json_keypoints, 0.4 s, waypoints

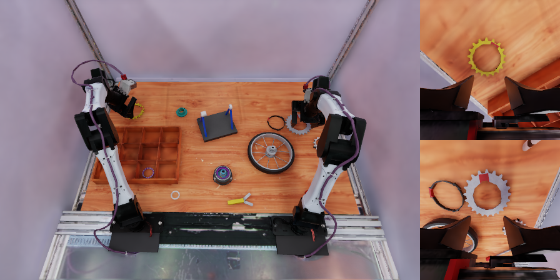R 432 -384 52, 35 -2 -94, -5 -100 0, 83. L 506 440 45, 38 -30 -87, -59 -80 2, 81. Camera -181 8 936, 51 3 -86, 2 -100 -2
{"right": {"points": [389.7, -381.6, 164.0, 434.3, -332.3, 51.6, 429.1, -435.1, 51.6]}, "left": {"points": [460.4, 475.6, 150.3, 476.2, 399.2, 46.2, 536.0, 480.2, 44.5]}}

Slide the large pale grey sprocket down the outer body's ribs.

{"right": {"points": [386.1, -381.7, 134.0, 426.6, -331.8, 20.3, 421.2, -434.5, 19.9]}, "left": {"points": [461.2, 474.2, 149.8, 477.0, 398.2, 45.3, 536.5, 479.5, 43.7]}}
